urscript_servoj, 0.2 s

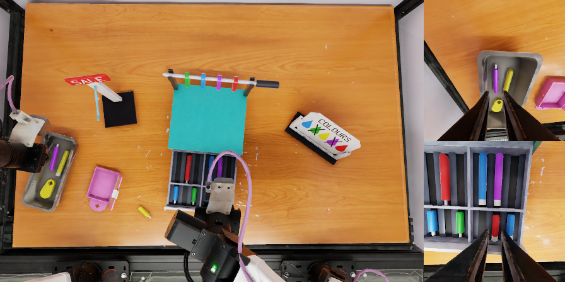R joints 63 100 68 -51 17 67, 193 -27 77, 31 -2 -95, -8 -100 0, 18. L joints 20 106 75 -58 0 32, 314 424 63, 0 0 -100, -20 -98 0, 20. Camera 298 -3 755, 8 -2 -100, 0 -100 2
servoj([1.1033, 1.7482, 1.1906, -0.8911, 0.2952, 1.1712]) # right
rq_move(204) # right
servoj([0.3439, 1.8562, 1.3104, -1.0200, -0.0081, 0.5562]) # left
rq_move(197) # left

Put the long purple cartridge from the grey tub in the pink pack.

servoj([1.1028, 1.7450, 1.2174, -0.9282, 0.2979, 1.1679]) # right
servoj([0.3443, 1.8575, 1.3146, -1.0294, -0.0067, 0.5542]) # left
